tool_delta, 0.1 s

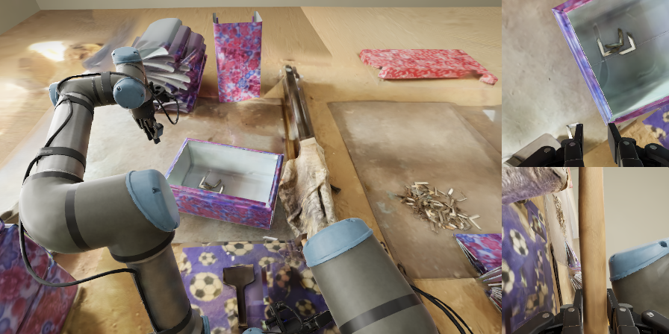R 249 866 215, 91 0 41, 7 -98 -16, 28. L -358 634 733, -1 100 1, 81 1 -58, 30. Camera 1005, 0 73 68, 100 0 0

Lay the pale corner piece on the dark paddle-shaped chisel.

R500500500500500500473 L487475552500500471499
